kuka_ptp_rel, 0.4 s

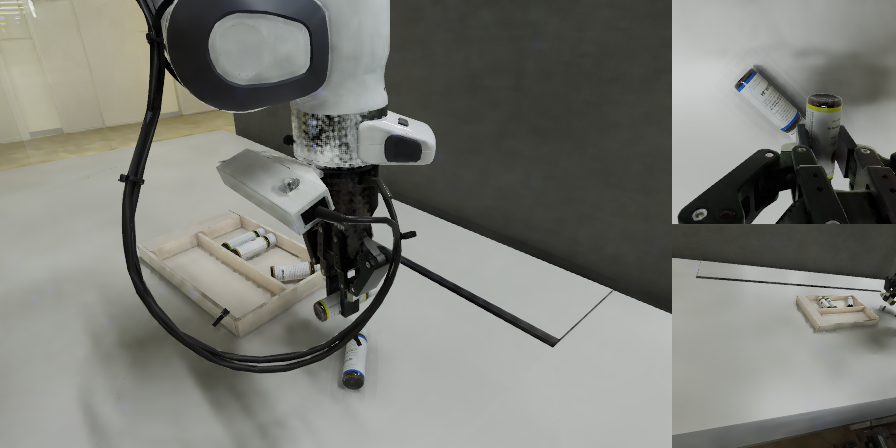R joints -20 45 2 -98 0 143 -17, 631 -212 67, 0 1 -100, 5 100 1, 24. Camera 388 -509 356, 56 70 -45, 77 -63 -2

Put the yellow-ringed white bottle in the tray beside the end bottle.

PTP_REL {A1 11.41, A2 -4.88, A3 -3.84, A4 -10.85, A5 4.76, A6 5.56, A7 26.22}
GRIP(0.6)
